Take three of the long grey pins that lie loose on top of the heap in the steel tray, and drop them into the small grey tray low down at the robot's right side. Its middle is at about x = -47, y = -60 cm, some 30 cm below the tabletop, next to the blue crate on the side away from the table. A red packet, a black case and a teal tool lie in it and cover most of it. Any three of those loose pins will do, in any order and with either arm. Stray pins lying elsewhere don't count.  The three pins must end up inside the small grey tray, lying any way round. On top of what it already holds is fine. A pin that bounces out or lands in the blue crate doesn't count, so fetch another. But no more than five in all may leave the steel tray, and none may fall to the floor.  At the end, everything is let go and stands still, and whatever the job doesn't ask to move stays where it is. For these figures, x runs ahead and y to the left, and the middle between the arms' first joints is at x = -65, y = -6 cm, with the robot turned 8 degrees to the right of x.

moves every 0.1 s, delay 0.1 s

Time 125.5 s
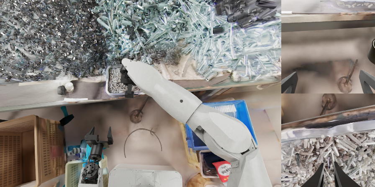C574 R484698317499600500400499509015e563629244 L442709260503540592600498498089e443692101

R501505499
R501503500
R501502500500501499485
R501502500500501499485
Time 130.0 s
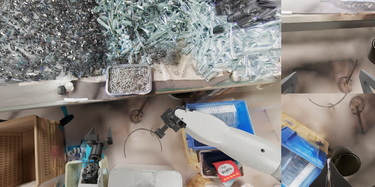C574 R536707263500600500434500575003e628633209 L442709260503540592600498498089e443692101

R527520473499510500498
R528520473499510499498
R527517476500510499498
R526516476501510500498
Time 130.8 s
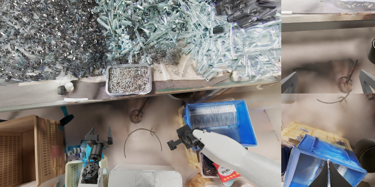C574 R554719246500600501456499590003e641635188 L442709260503540592600498498089e443692101

R526517474499511499498e515501468
R526517473500507499498e514499468
R526519471500503500498
R528519470
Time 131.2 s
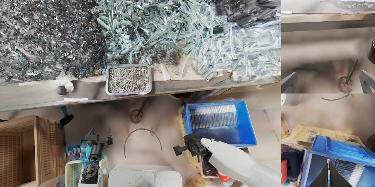C574 R564726234499600500467500594003e647634176 L442709260503540592600498498089e443692101

R528516474
R527516475
R526516475
R527516474
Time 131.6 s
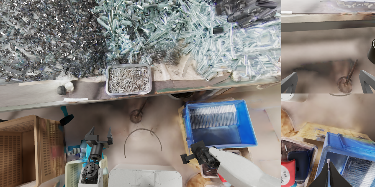C574 R572731226499600500468500595003e651630167 L442709260503540592600498498089e443692101

R527516474
R526516475
R526518475
R525519476
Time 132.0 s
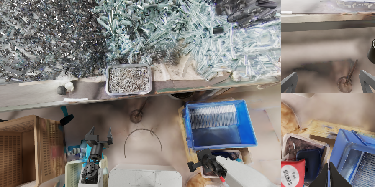C574 R582738215499600500467500595003e654625158 L442709260503540592600498498089e443692101

R526520476
R525523478
R523525479
R521526480
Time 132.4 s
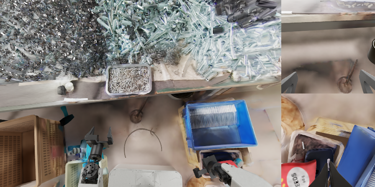C574 R590746207499600500468500595003e655623153 L442709260503540592600498498089e443692101

R519528481e499506489
R518530482e498510490
R517534481
R513529479
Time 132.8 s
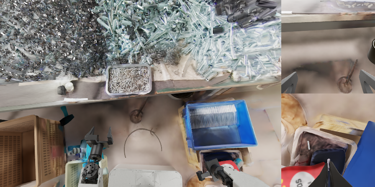C574 R597754203500600501468499595003e655624150 L442709260503540592600498498089e443692101

R508525482
R501519492
R500518499
R503516496
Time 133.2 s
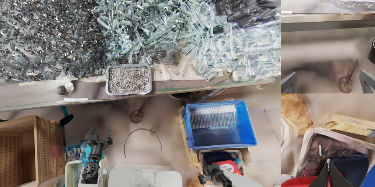C574 R601765197500600500468500595003e654627150 L442709260503540592600498498089e443692101

R502513495
R501512495
R499510497e498508496
R499508498e498508496
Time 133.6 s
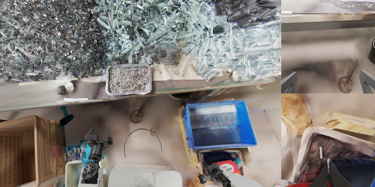C574 R603769195501600500468500595003e654630150 L442709260503540592600498498089e443692101

R499509494
R500510490
R500508496
R499504500500500501514
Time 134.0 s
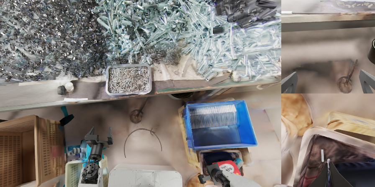C574 R603771194501600500468501595003e653631149 L442709260503540592600498498089e443692101

R498502500500500501513
R497501500500500500510
R498501500
R498501501
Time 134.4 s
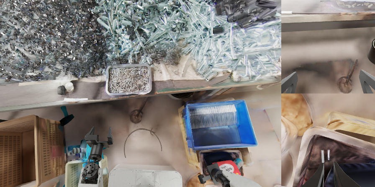C574 R604772194500600500468501595015e653632149 L442709260503540592600498498089e443692101

R498501500
hold
hold
hold
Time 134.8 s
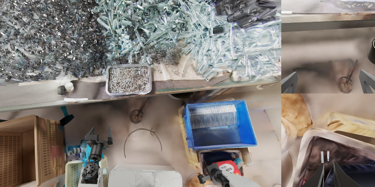C574 R603772194500600499468501595015e653631149 L442709260503540592600498498089e443692101

hold
R498490502
R496481504
R488463511
R486449520
R477447534
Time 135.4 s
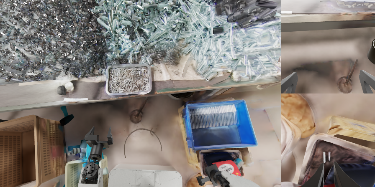C574 R598761196500600497468503595015e654629149 L442709260503540592600498498089e443692101

R471454538
R465462538
R460466538
R456466540
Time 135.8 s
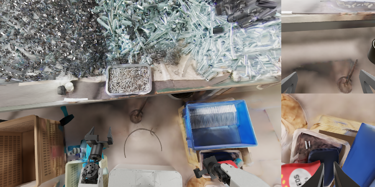C574 R590747208502600498469502595015e654627153 L442709260503540592600498498089e443692101

R457465541
R458465541
R459465541e485522526
R458465540e483523528
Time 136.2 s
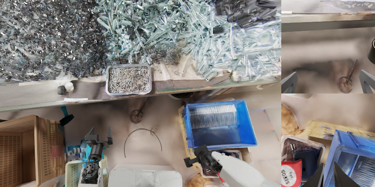C574 R573731226501600498469502595015e650635164 L442709260503540592600498498089e443692101

R457468537
R458471530
R458466540
R459463545
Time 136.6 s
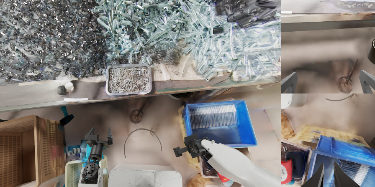C574 R560722237501600496468504595015e643641176 L442709260503540592600498498089e443692101

R459463545
R458464541
R458465540
R459464541
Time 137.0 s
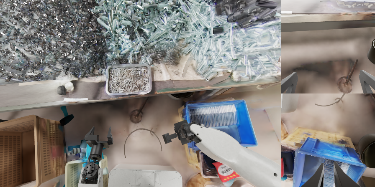C574 R546709253501600497468503595015e634645192 L442709260503540592600498498089e443692101

R459463542
R464469536
R469474530
R475478525e480482530
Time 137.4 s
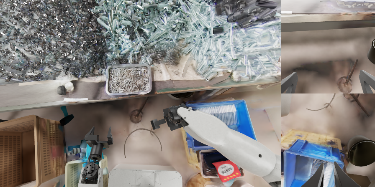C574 R530695269500600499468501595015e621643210 L442709260503540592600498498089e443692101

R475483525e480479530
R475483528501499500500
R473480533
R469485529502498501500
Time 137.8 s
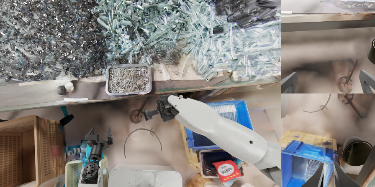C574 R524691278501600498468502595015e614639219 L442709260503540592600498498089e443692101

R470491526e471483527
R471495525499498500500e471480526
R472495528
R470490534502498501500
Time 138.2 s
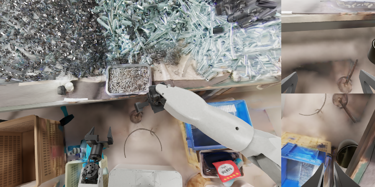C574 R512690289500600497466503594015e602634230 L442709260503540592600498498089e443692101

R469494529
R470499526501498500500e467486519
R470501526e466484518
R472498526500498499500
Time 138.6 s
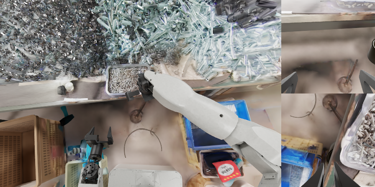C574 R503690299500600498464502593015e591632236 L442709260503540592600498498089e443692101

R471494528
R473498524501498501500
R478502519
R483503514e477491507
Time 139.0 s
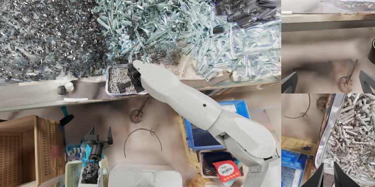C574 R494688310500600500462500593015e578629242 L442709260503540592600498498089e443692101

R490501508e487488506
R495503505
R496502507
R498507506
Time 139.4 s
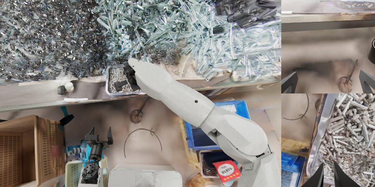C574 R490691313500600499462501593015e572627243 L442709260503540592600498498089e443692101

R497508503
R497506501
R498506500
R500507500
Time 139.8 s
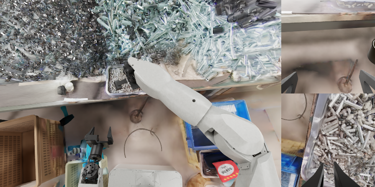C574 R489693314500600499462501593015e571628243 L442709260503540592600498498089e443692101

R501508500
R501506500e500498501
R500504500e500497501
hold
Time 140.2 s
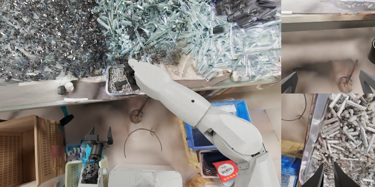C574 R490697313500600499462501593015e571629243 L442709260503540592600498498089e443692101

R499497502
R499497502
R500497501
hold
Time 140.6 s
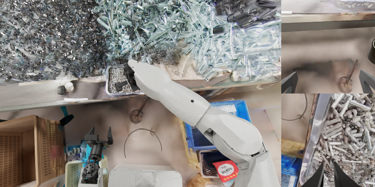C574 R490697313500600499462501593015e571629243 L442709260503540592600498498089e443692101

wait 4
R499502501
R498503502
R498505501
R498506499
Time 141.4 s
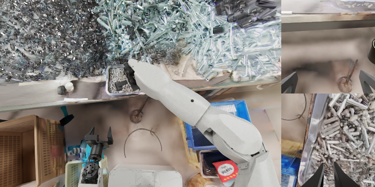C574 R490697314500600499462501593015e570629243 L442709260503540592600498498089e443692101

R499506498
R499506499
R499506499
R499506499
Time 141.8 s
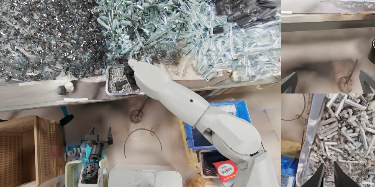C574 R489698315500600500462500593015e570629243 L442709260503540592600498498089e443692101

R499505498
R500504499
R500503499500500499485
R500502499500500499485
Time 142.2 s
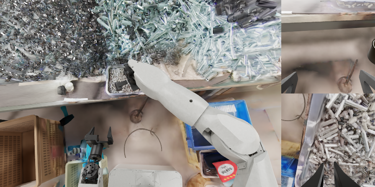C574 R489698314500600500462500593009e569629243 L442709260503540592600498498089e443692101

R499502499
R499502498
R500502499
hold
R500496499
R500490499
R503480498
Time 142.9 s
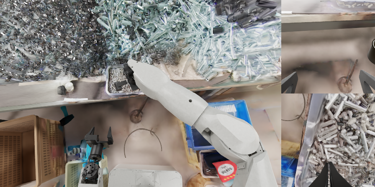C574 R489698314500600499462501593003e570629243 L442709260503540592600498498089e443692101

R507474496
R506478499
R507488504
R505496503
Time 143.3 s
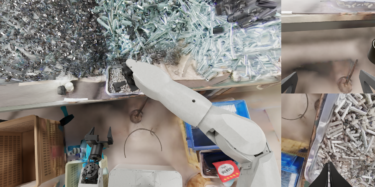C574 R489691313501600500461500592002e572626244 L442709260503540592600498498089e443692101

R502499501
hold
hold
hold
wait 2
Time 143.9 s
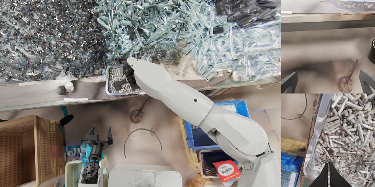C574 R490691313501600500462500592002e573626244 L442709260503540592600498498089e443692101

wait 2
R507498493
R514497486
R524497480
R530498477500502500498
